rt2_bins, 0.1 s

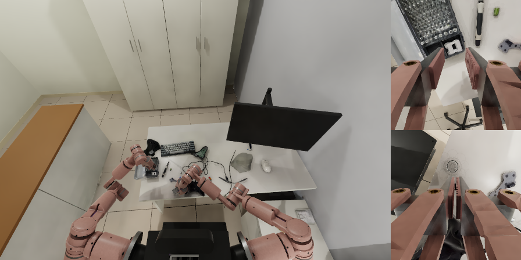R 340 104 51, 12 24 -96, 85 47 23, 3. L 474 297 135, 12 -3 -99, -25 -97 0, 27. Camera -53 -36 1205, 64 2 -77, 1 -100 -1

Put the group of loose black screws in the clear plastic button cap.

0 127 132 124 128 128 128 253 128 128 128 128 128 128 167
